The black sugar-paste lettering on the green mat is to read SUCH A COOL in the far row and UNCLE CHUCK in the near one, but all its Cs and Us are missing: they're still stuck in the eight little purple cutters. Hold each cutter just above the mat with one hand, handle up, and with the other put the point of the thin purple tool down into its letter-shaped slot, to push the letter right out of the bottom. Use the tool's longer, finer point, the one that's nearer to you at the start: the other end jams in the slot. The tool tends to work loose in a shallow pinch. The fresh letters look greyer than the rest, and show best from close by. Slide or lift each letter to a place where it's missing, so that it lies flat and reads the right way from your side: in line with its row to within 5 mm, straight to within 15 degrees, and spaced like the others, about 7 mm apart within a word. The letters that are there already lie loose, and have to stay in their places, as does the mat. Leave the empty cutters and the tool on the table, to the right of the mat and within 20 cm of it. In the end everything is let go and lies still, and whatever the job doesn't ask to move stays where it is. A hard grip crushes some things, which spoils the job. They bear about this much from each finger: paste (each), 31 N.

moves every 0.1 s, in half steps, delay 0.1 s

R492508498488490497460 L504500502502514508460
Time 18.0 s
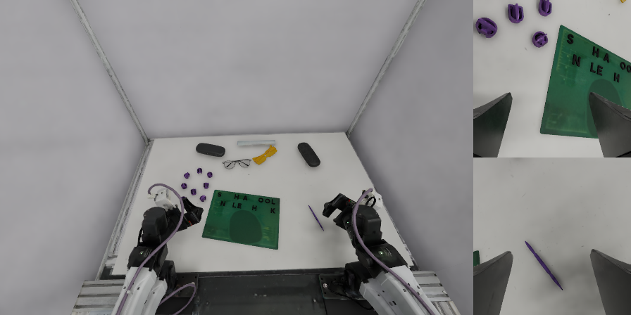C549 R592679340520547586588530463091 L452679341523545586588452502091

R482514497478478495460 L506500502501528516460
R480518497466472492460 L506502506499540522461
R480506501462468490473 L501496512501544526488
R479488509466466490478 L501478522507548524492
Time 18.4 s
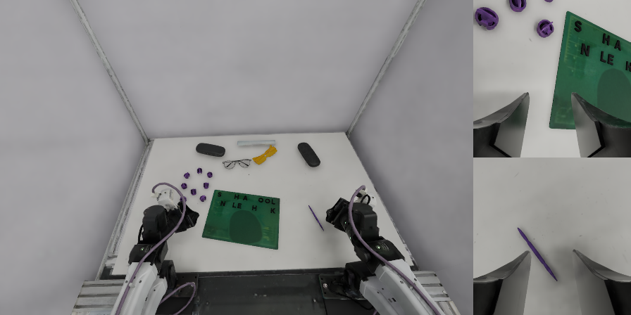C549 R591684338514559579591524466043 L451685339526554580591458498048

R479486511466466490489 L502458530513550525500
R479490509466466490500 L502452536517550525500
R482492507464466490500 L502456534515550525500
R484492507464466490500 L500462530513550525500
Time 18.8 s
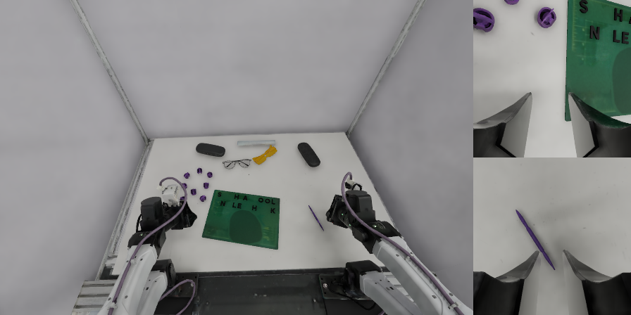C549 R588686339506575566596514475027 L450686341535561571593467483045

R484494507464466490500 L497468526509548524500
R484492505464466490500 L497472524507548524500
R484494505464464492500 L497476520505548524500
R484494503462464492500 L499476520503548522500
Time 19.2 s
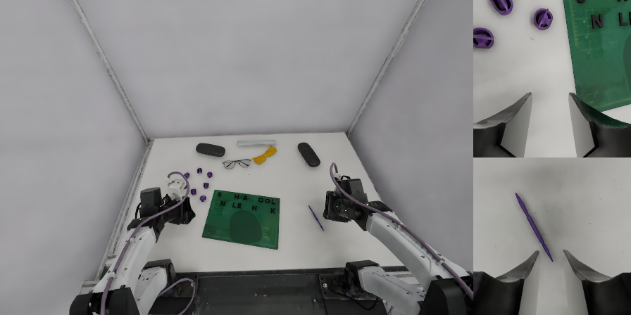C549 R586688339501587549599506487027 L448686344540567562591478465044

R482496501462464492500 L497478520503548522500
R482496501460464492500 L497480520501548522500
R480496499460464492500 L497480518501548520500
R482496497458464492500 L499480516499548520500
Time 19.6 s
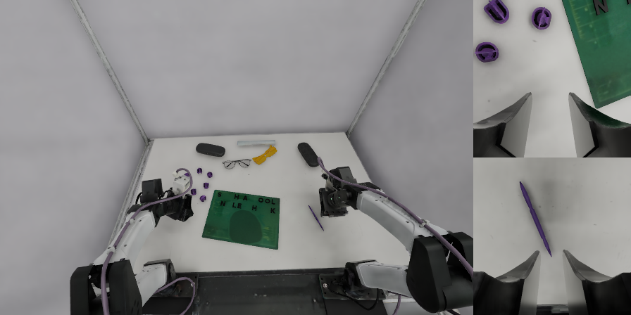C549 R584690341499595530600500501027 L447686347543574552585487448044

R482496495458464492500 L499482516499548520500
R482496499460464492500 L499484514499548520500
R482496503460466494500 L499486514497548522500
R483498509468470494500 L499486514497548524500
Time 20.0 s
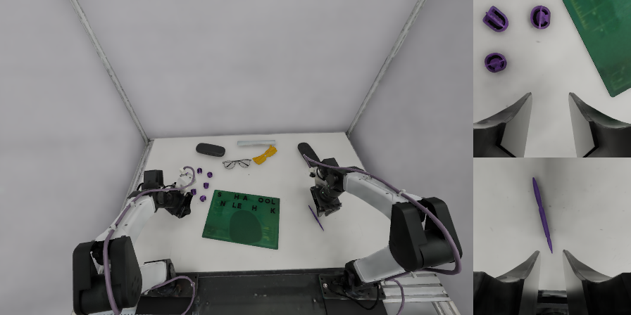C549 R581692342500599511599498517027 L445686350545580541574494433044

R483502513476476497500 L495486516497546524500
R490508503484482499500 L495486516499544524500
R494514496490488499500 L493488514499544524500
R498514492492492500500 L493488514499542522500
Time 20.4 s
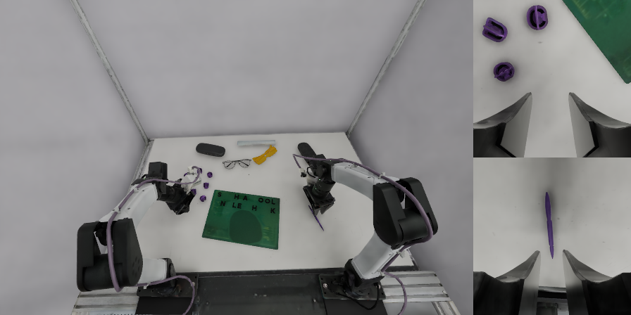C549 R579695345501600500596499527027 L445686352543585530559499419044

R499516490494494500500 L493488514499542522500
R499512490494496500500 L493488514497542520500
R499508488494496500500 L493488514497542520500
R499502490494496500500 L493488514497542520500
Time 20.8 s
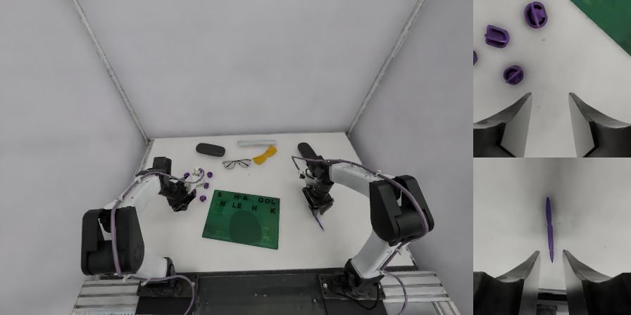C549 R579697345502600499596499528027 L443686355538590522543503410044

R499500490496496500500 L493490512499540522500
R499500490494496500500 L495490512499540522500
R501500490496496500500 L493488512497540522500
R501500490 L493488516497540520500
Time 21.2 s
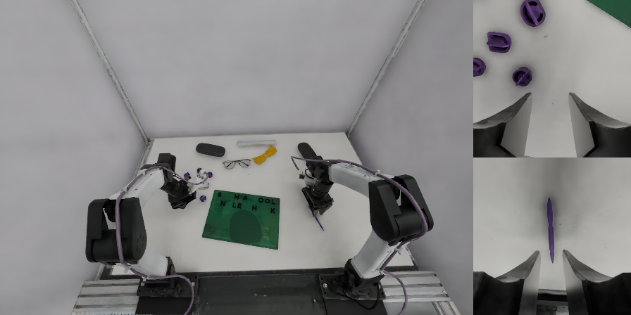C549 R579697345502600498596499529027 L442687357532594515526506404044

R501500490 L491488516497540520500
R501500490 L493490514497540520500
R500498492 L493488512495540522500
R500498496 L493488512495540522500
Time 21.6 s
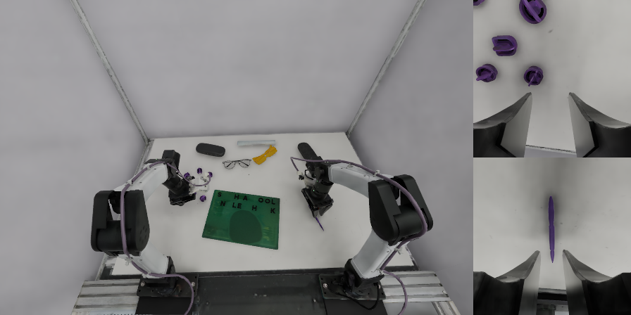C549 R579697344502600497595499530027 L441687360525596510509508401044

L491488514495540522500
L491490512495540522500
L491490512495540522500
L493490512495540522500
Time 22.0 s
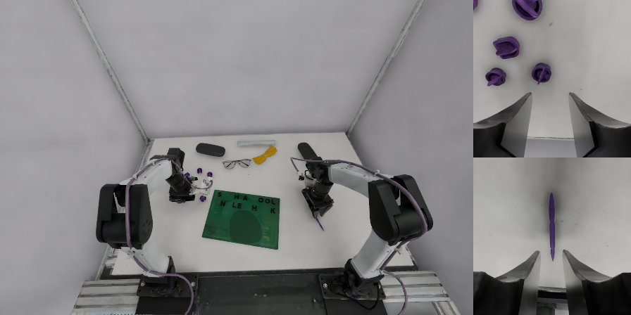C549 R579697343502600496595499530027 L440688363516599505491507401044

L491488514495540522500
L493488516495540520500
L493488516495538520500
L497492514497532516500
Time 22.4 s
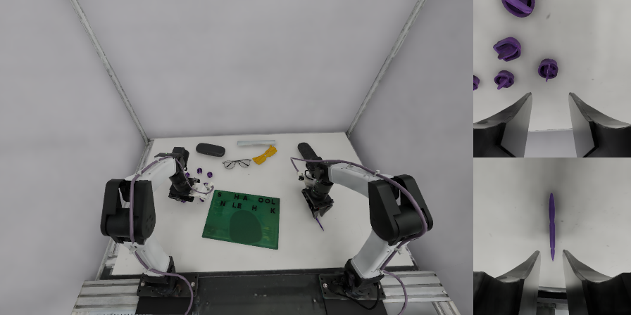C549 R579697343502600496595499530027 L439689365507600502473504404044

L501496514497528514500
L503502510497518510500
L504508506498512506500
L504508506500508502500
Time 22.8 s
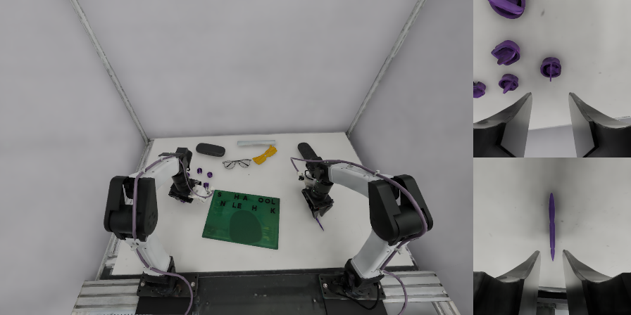C549 R579697343502600496595499530027 L438690366501600500463501407044

L504506504500506502500
L504512496498506502500
L503518488494504502500
L503522482492504502500
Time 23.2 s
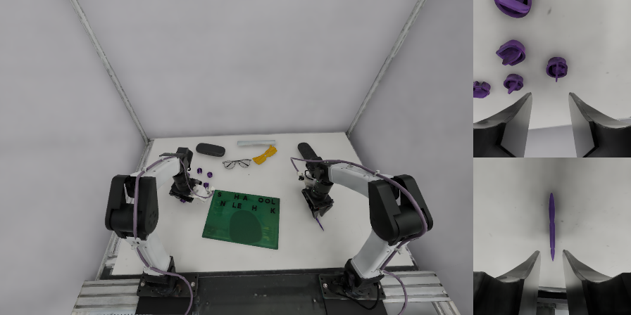C549 R579697343502600496595499530027 L438691368501600502461503408044

L503518482490504501500
L505512484492504502500
L505506486492504500500
L505504486494504500500
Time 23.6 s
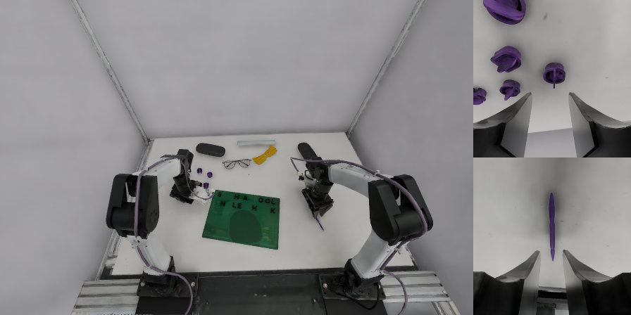C549 R579697343502600496595499530027 L438693368500600501461501408044

L505504486494504500500
L505504486494502500500
L505504486494502500500
L505502490
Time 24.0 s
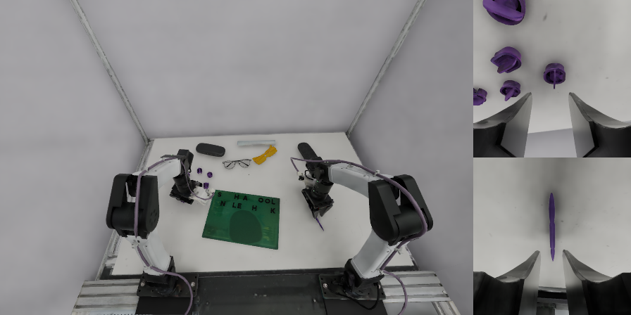C549 R579697343502600496595499530027 L438693368500600501461501408044

L503502490
L501502490
L500502492
L500502492
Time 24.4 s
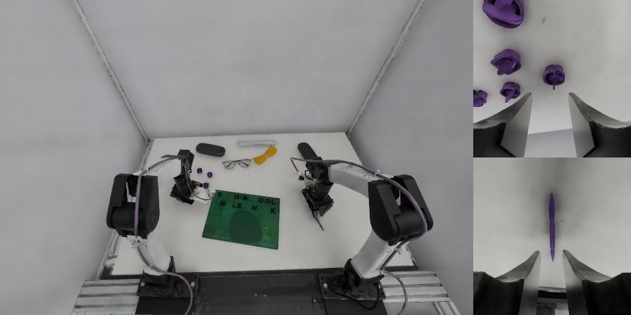C549 R579697343502600496595499530027 L439694367500600500460500408044

L500502494
hold
hold
hold
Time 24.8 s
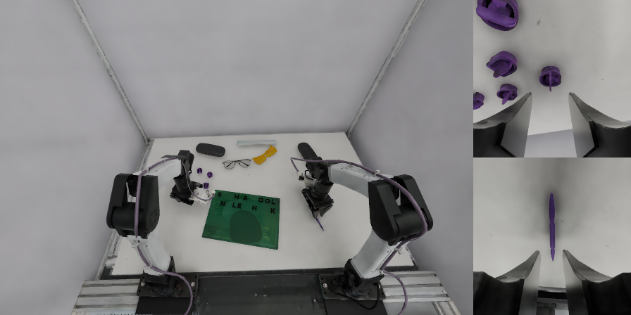C549 R579697343502600496595499530027 L439694366500600499460499408044

hold
R502504500
R502510498
R504516498
R504520496
R504524494
R502526496
R502526496
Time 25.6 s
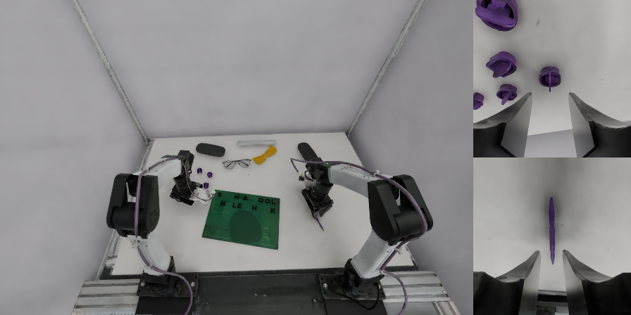C549 R579698344502600498595499530027 L439694366500600499460499408044

R502526494
R504528492
R505530490494500500500
R505532490494500500500
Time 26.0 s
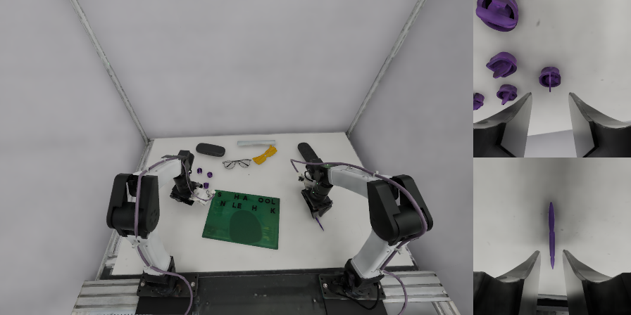C549 R579700344501600499595499530027 L439694366500600499460499408044

R503532490492500500500
R503534488492500500500
R503534490492500500500
R505534488492500500500
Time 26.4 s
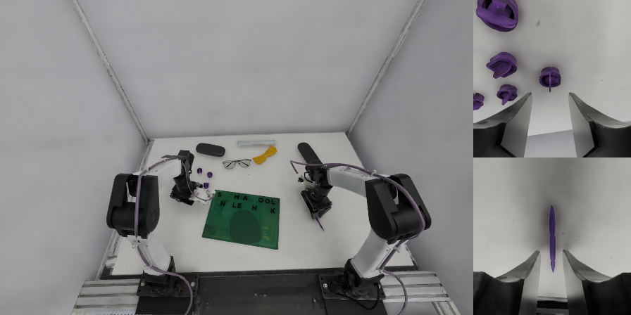C549 R579701344501600499595499530027 L439694366500600499460499408044

R505534488492500500500
R505534486492500500500
R505534484492500500500
R500500500500500500500
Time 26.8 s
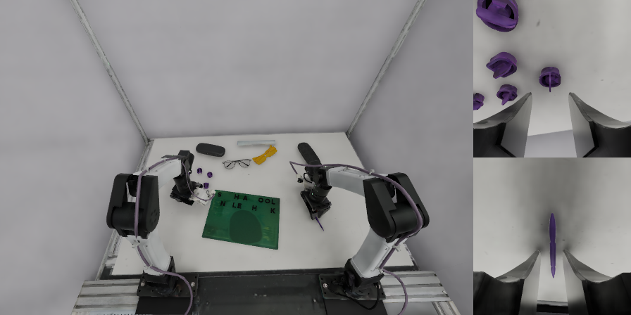C549 R579703344501600499595499530027 L439694366500600499460499408044

hold
R500498500
hold
R502500504502500500474 L498512502
R502500504502500500474 L496526504
R502478494498500500484 L496526504
R505456484492500498495 L496520506
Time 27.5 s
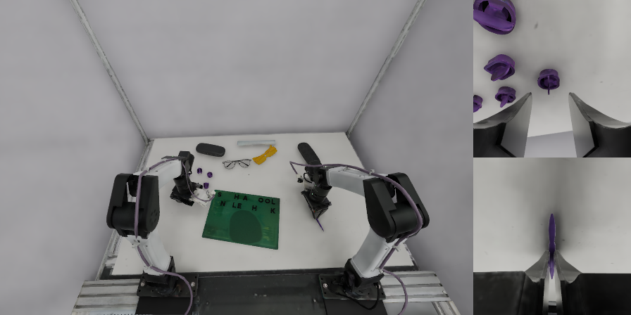C549 R579703344501600499595499530006 L439695366500600498460499408044

R500434498498500500495 L495510510
R495420518506498502495 L495504510
R488430531520494509495 L496504508
R484444531525490513495 L496504506
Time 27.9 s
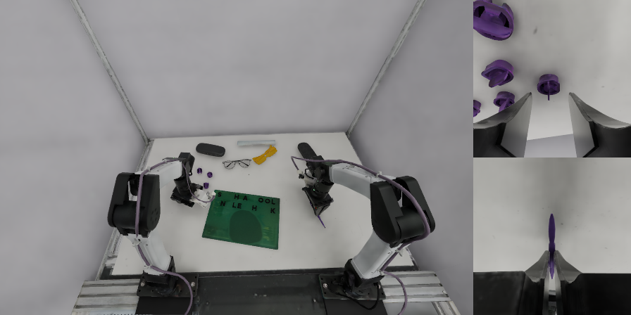C549 R578695346500600501595499530006 L439697366500600499460499408044

R480460529533484516495 L498504506
R476470533537482518495 L498504504
R474480533541480520495
R472484537543478520495
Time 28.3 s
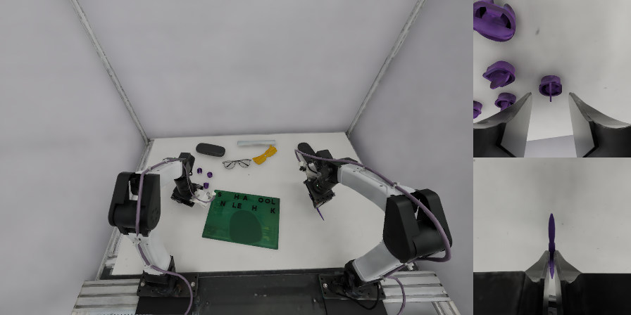C549 R576687350492598517594501535006 L439697366500600499459499409044

R470482542547478521495
R467478548549478523495
R467476550551478523495
R467474552553476523495
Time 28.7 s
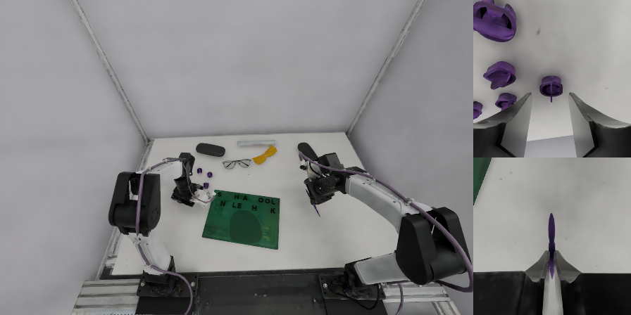C549 R572684353481592535590502543006 L439698367500600499459499409044

R463474548551476525495
R462472546551474527495
R460468546546474533495
R460468544540472538495
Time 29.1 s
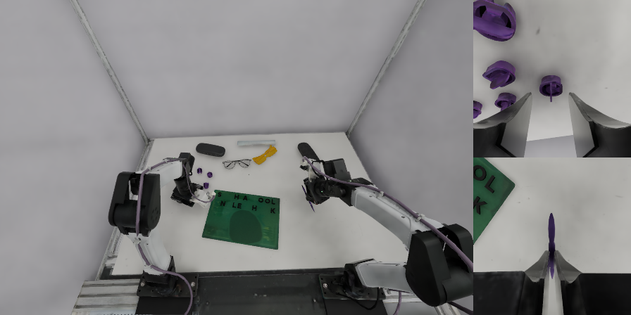C549 R568682356467580550585502553006 L439698367500600499459499409044

R463464546536470544495
R463462546532468548495
R464462542529466550495
R462466540525464551495
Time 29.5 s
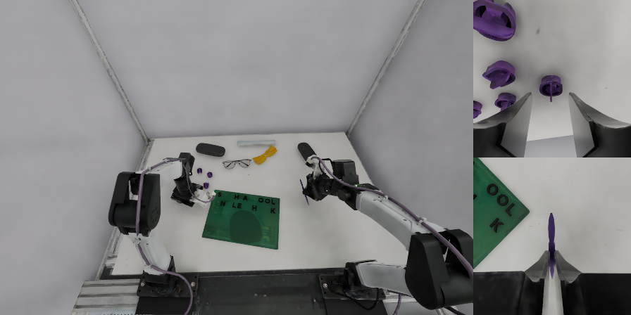C549 R565677362448564557579510561006 L439698367500600499459499409044

R462470536523464551495
R462468534523464551495
R464462532523464551495
R467460526524468547495
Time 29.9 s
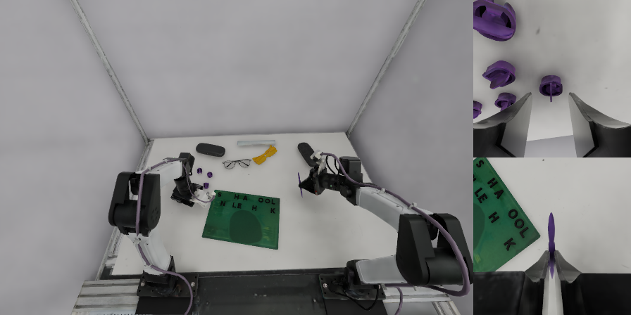C549 R561674368428545553566520572006 L439698367500600499459499409044

R473464521520472541495
R477468517518474537495
R481478515514476535495
R487488511510478531495
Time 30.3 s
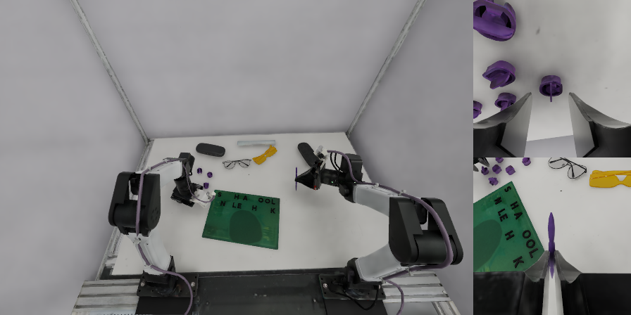C549 R557670372416526548554526580006 L439698367500600499459499409044

R490498507505482526495
R494504502503486520495
R494510500501488516495
R498514498499492512495
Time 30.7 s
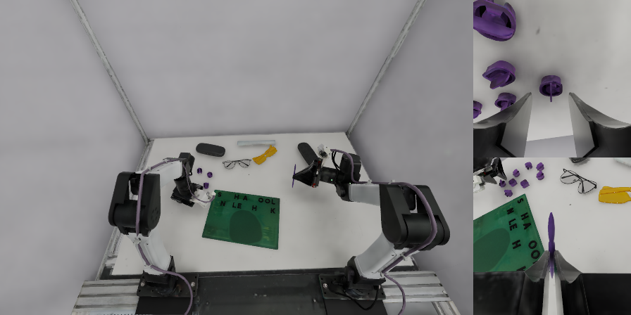C549 R555669374410515542544530585006 L439698367500600499459499409044

R500512496500494508495
R502510496500496506495
R504510496
R504514496
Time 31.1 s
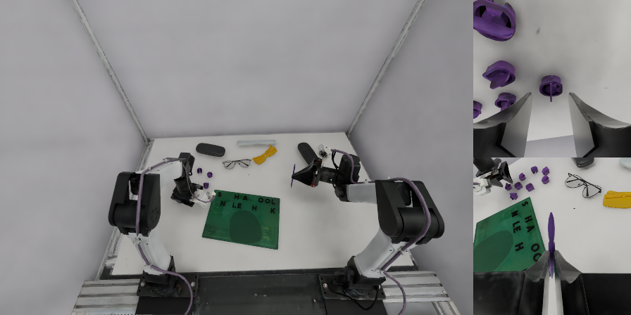C549 R555669374409512540541530586006 L439698367500600499459499409044

R506518496
R504516496
R502510496
hold
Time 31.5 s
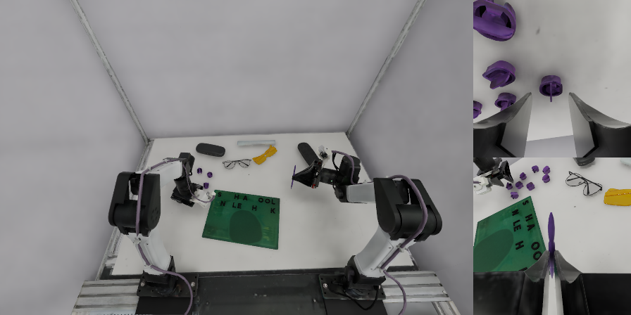C549 R555671374409511539540532586006 L439698367500600499459499409044

hold
hold
hold
hold
